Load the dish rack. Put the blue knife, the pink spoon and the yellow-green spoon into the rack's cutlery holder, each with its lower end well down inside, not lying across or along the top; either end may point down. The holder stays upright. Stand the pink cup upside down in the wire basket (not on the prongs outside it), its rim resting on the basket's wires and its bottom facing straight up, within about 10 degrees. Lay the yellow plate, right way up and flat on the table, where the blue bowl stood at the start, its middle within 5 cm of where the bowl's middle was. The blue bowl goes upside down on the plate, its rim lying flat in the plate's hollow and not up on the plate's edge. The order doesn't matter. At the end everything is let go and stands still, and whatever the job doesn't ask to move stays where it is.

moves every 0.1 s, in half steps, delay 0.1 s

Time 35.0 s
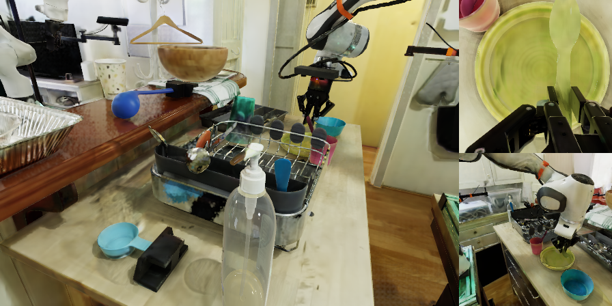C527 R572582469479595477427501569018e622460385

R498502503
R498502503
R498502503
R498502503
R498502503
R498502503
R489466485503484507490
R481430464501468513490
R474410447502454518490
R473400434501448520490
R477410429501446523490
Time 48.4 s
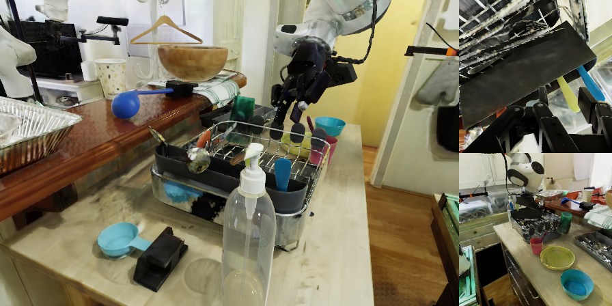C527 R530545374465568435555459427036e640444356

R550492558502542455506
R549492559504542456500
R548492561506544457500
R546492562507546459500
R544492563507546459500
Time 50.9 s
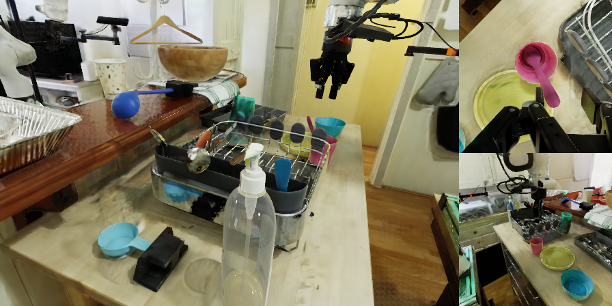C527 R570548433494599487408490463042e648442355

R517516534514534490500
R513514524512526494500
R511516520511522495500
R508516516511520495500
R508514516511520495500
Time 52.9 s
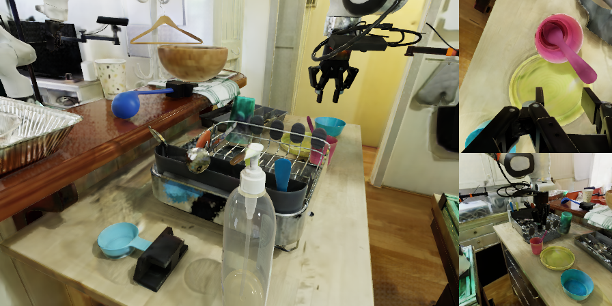C527 R575553442501600500400501493042e647443356

R502496497
R502496497
R493502495499482502500
R485510494499466502500
R476516493499452502500
R469520492499444502500
R463524493497442500500
R460528494497440500500
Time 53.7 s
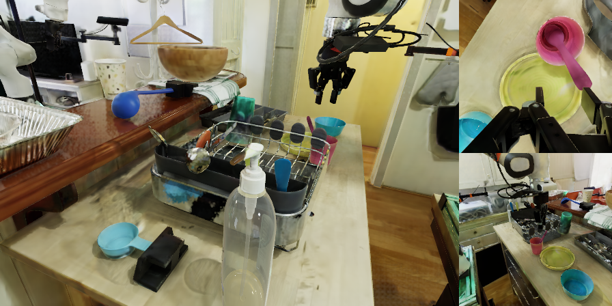C527 R573554441500600501404500472042e646443356

R458530497497440500500
R457530499497440500500
R457532499497442500500
R456532500497444500500
R462552505497456500500
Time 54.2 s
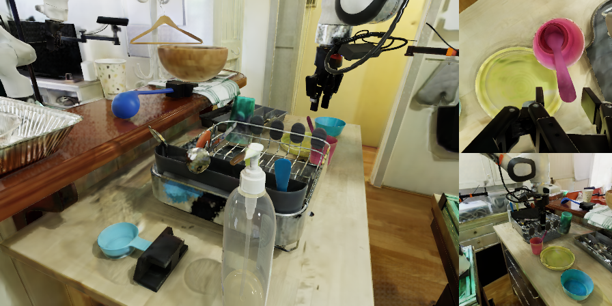C527 R568558439501600501420501440042e643444358

R468572507497470500500
R475578507497482500500
R481576506494490501500
R483554503494494501500
R484532501496496502500
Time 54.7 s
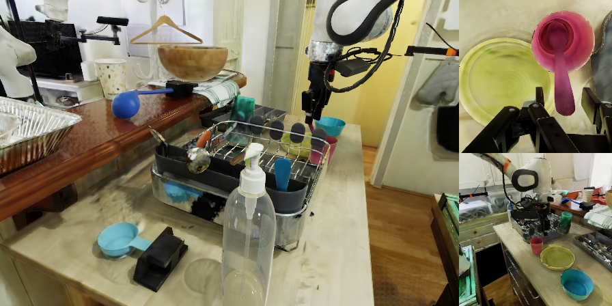C527 R566568439501600501430502429042e638445363

R484516501
R486506500
R486506500
R487506498
R488506499496498502460
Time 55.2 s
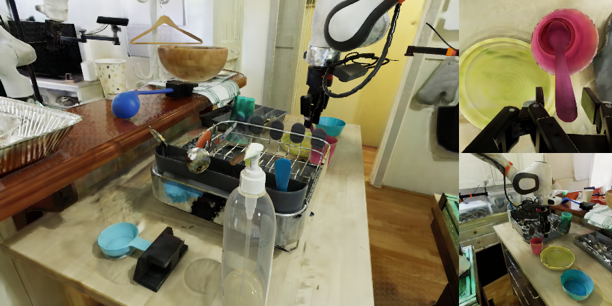C527 R565571439501600501430501428042e636446364

R490506503497498500460
R495504507499498502460
R497502508500500500469
R498500506500500500478
R498500503500500500478
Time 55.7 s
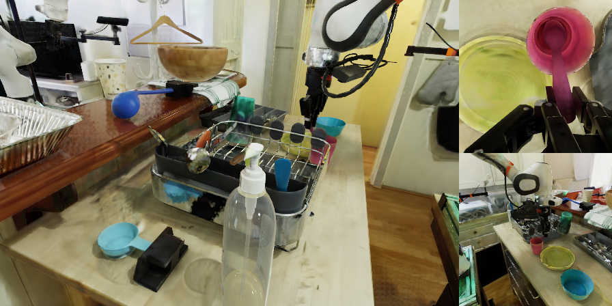C527 R564571439500600500431500427022e636446364

R499500502500500500478
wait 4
R498484503
R493468507
R485434514
R481404516
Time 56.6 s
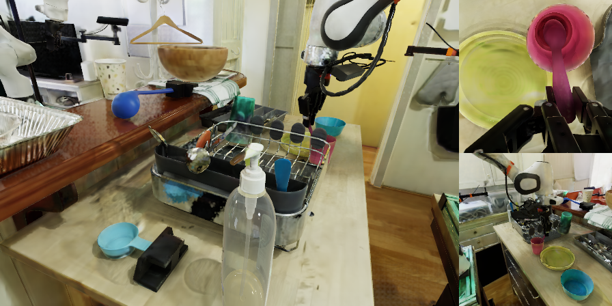C527 R563570441499600501431500427022e636446365

R480378518
R479360519
R490392510
R499432502
R509470494
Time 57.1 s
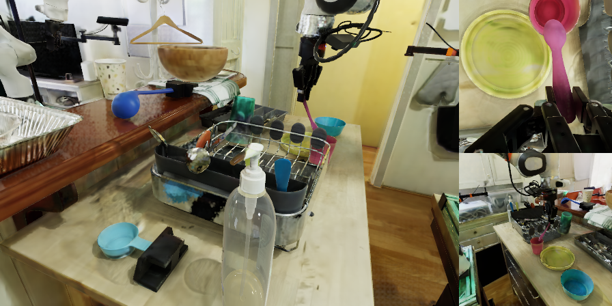C527 R557551446498600501431500427022e637446363

R513490489
R513494489
R511492491
R510492493
R508490496
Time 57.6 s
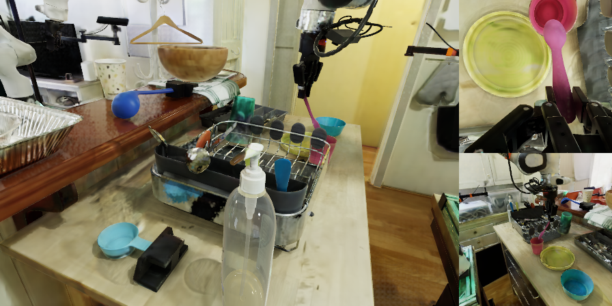C527 R558550445499600500431499427022e637445363

R505490496
R504492498
R503496500
hold
hold
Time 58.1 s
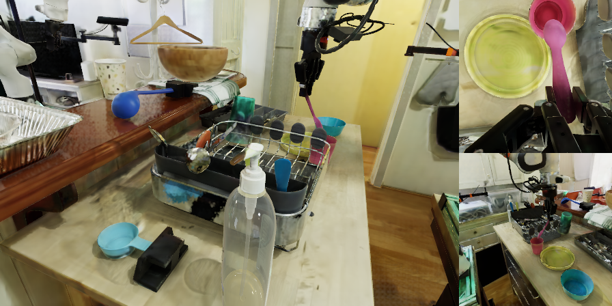C527 R558548445500600499431499427022e638445362

hold
hold
hold
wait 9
R489462480499488502490
R482424460495474504490
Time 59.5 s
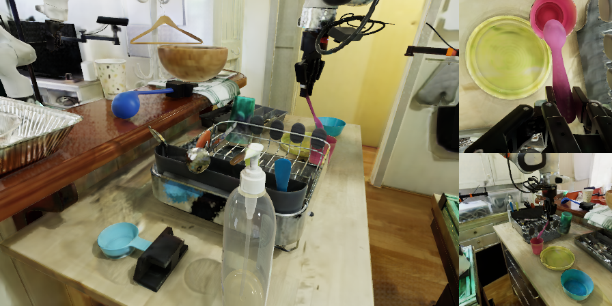C527 R559549444500600500431500427022e639445362

R473402434492460504490
R466390420490452507490
R460398408487448511490
R459412402486446512490
R460426405486446512490
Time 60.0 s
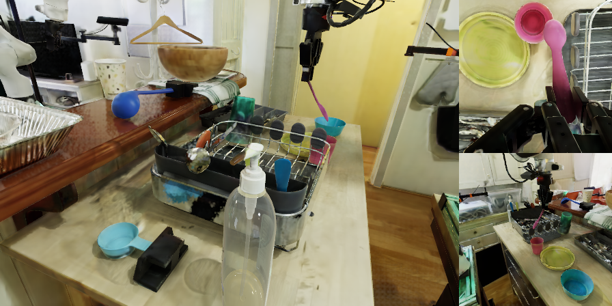C527 R554534433499600496450496414022e643443357

R460436408488448514490
R466448427489458512490
R466452427489460512490
R466452424489458512490
R467456430489462512490
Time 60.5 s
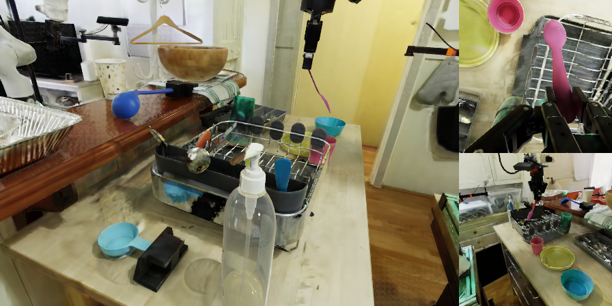C527 R548525418496600491475490404022e647442352

R464454426491460513490
R464452420491458513490
R466456427491462513490
R464454423491462513490
R462454419490460515490
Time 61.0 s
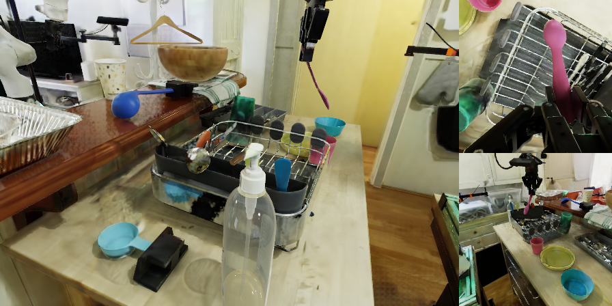C527 R543519405493599487498486401022e649442350

R466460427491462513490
R464460423491460513490
R463458417491458516490
R464462426491462516490
R464462420491462516490
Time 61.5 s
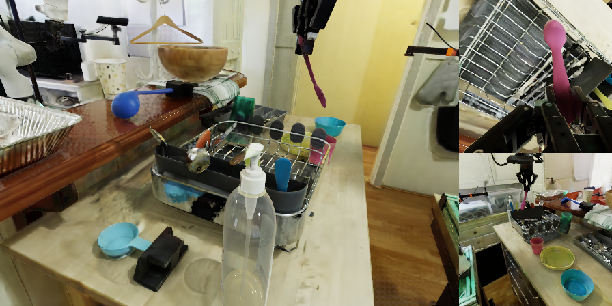C527 R538514391491598482521484404022e650442348

R463462417491460516490
R467464425492464514490
R464464420491462516490
R461464416493458517490
R466468424493462517490
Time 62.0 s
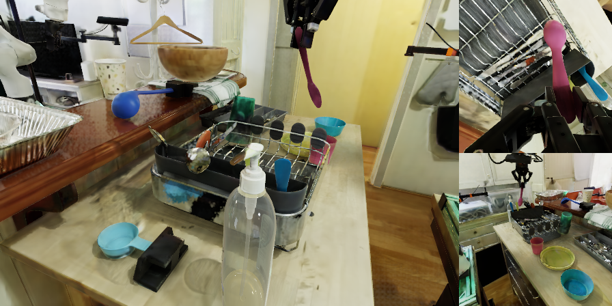C527 R532510378488597477542484411022e651442346

R464470420493462517490
R461470416492460519490
R462472426492464519490
R458476421493462520490
R453478418494460523490
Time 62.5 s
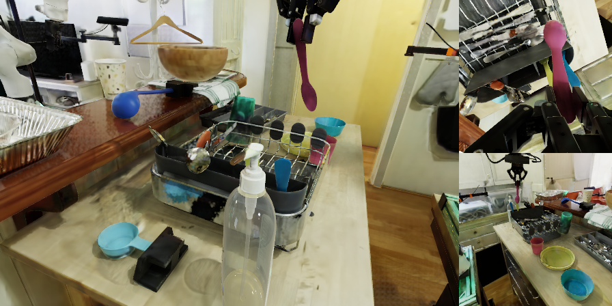C527 R528507363487595472562486422022e651442346

R454482426495464521490
R451488421495464524490
R447496419495462524490
R447500426494466523490
R448518424495468521490
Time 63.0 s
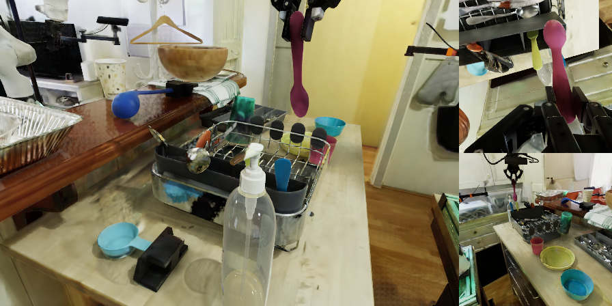C527 R523505349484593468578492438022e651442345

R450532425495470521490
R456534437494474518490
R462552443494482515490
R465564453495488511490
R472552468496494509490
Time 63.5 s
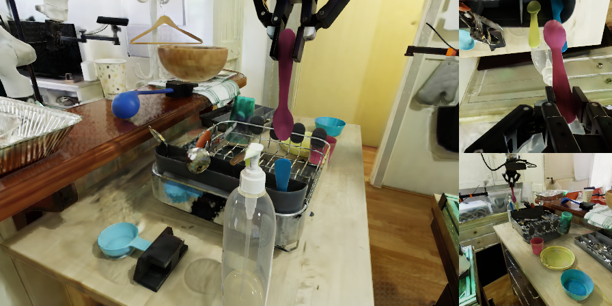C527 R517512337482592465587498450022e648442345

R478546479494496508490
R481538489494498508490
R483536493494498508490
R485540494495498507490
R485550494495498507490
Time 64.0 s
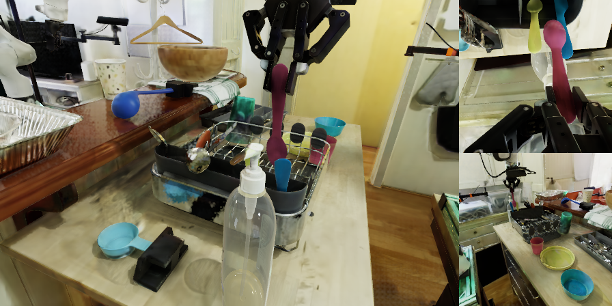C527 R516521334483592465587498451022e645442345

R485560494495498507490
R485576497494498508490
R485584497494498508490
R487568498497498508490
R487560498497498508490
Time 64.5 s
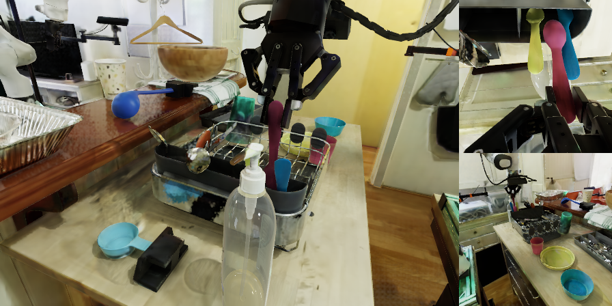C527 R516534335483592464587498452022e643442345

R485550497497498508490
R485544497497498508490
R487540498495498507490
R485526497495498507490
R485520497495498507490
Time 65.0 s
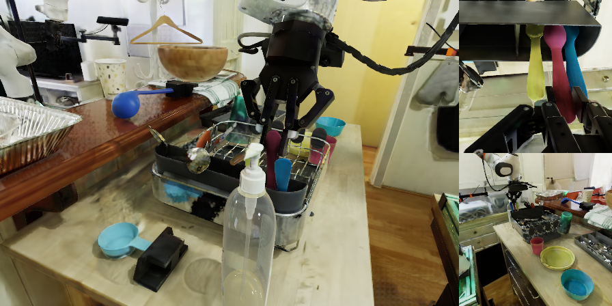C527 R516543335483592464588498452022e640443346

R485518497497500508490
R485518497496500509490
R485520497497500508490
R485518497497498508490
R485516497497498508490
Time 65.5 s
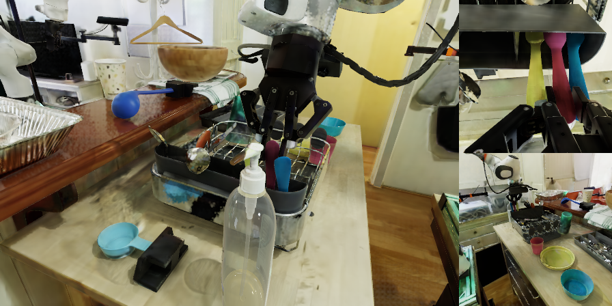C527 R516547335483592464588498452022e638443346

R485516497497500508490
R485510497495500507514
R486506495495500507514
R485502494495498507514
R485502494497498508508
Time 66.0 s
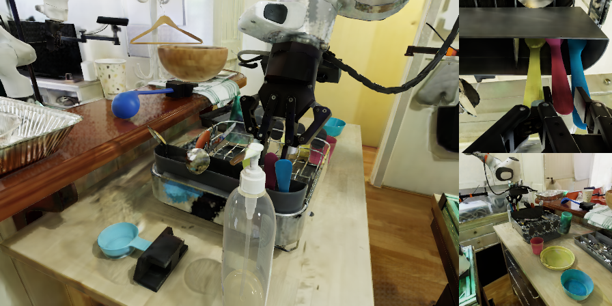C527 R516549335483592464588498452031e637443346

R485502494497498508500
R486502495495500507500
R488502496497500505500
R491502499
R494502501
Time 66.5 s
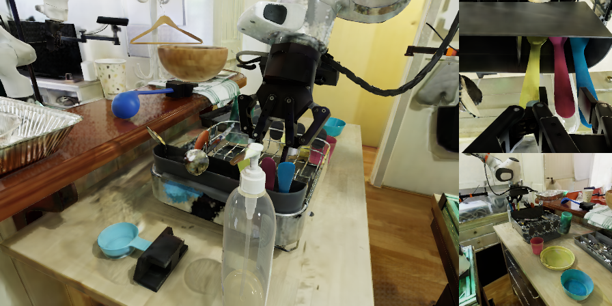C527 R515549335481591463588499452036e637443346

hold
hold
hold
hold
hold
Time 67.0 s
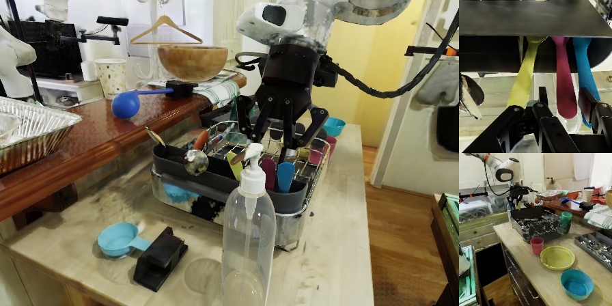C527 R515550335480591463588500452036e637444346

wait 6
R504474508
R508450516
R515426523
R521408529
R530384544503508492500
